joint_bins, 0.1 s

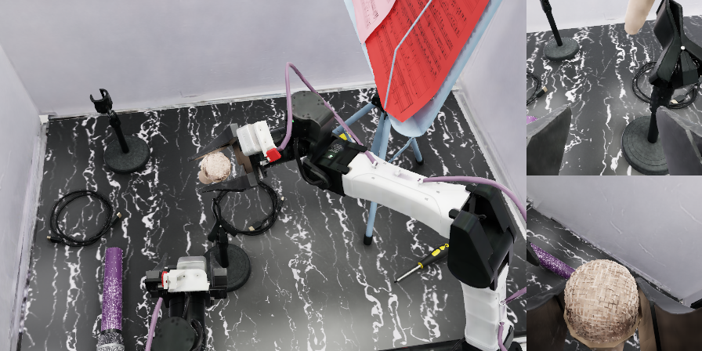R joints 44 114 98 19 -61 -28, 303 174 322, -25 97 1, 83 21 53, 48. L joints -59 17 9 13 -55 8, 213 215 192, 100 -7 5, -6 -100 -6, 76. Camera -176 141 991, 56 -8 -82, -14 -99 1

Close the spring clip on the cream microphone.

128 128 128 128 128 128 16 115 145 128 158 119 134 220
